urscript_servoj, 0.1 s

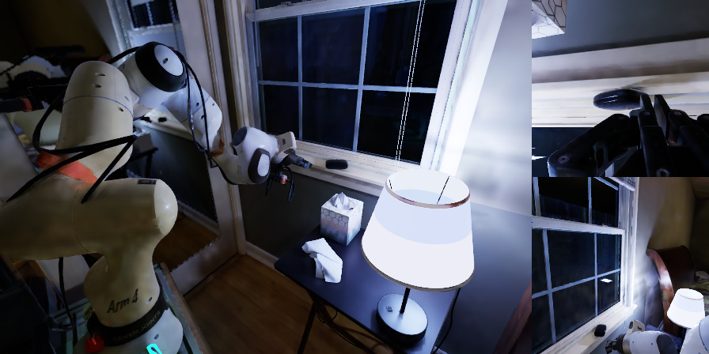R joints 64 48 -40 -120 25 206 21, 697 237 236, 83 -3 -55, 4 100 0, 9. Camera 38 -446 686, 49 74 -46, 81 -58 -7
servoj([1.1229, 0.8354, -0.6968, -2.0953, 0.4412, 3.5899, 0.3642])
rq_move(228)

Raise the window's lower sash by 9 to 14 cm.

servoj([1.0075, 0.8304, -0.6051, -2.0136, 0.3026, 3.6162, 0.3576])
rq_move(247)
